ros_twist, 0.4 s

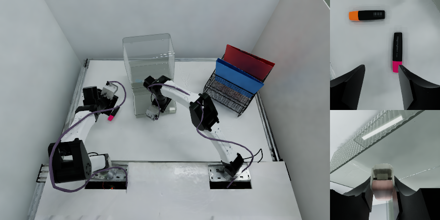R 385 17 55, 12 -4 -99, 49 87 2, 26. L 323 333 120, 70 -10 -71, -39 -88 -26, 53. Camera -166 17 965, 48 0 -88, 0 -100 0

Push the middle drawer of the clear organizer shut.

right_twist: {linear: {x: -0.014, y: -0.019, z: -0.043}, angular: {x: 0.00, y: 0.00, z: 0.00}}
right_gripper: {position: 0.015}
left_twist: {linear: {x: 0.003, y: 0.003, z: -0.025}, angular: {x: -0.01, y: 0.00, z: 0.01}}
left_gripper: {position: 0.054}
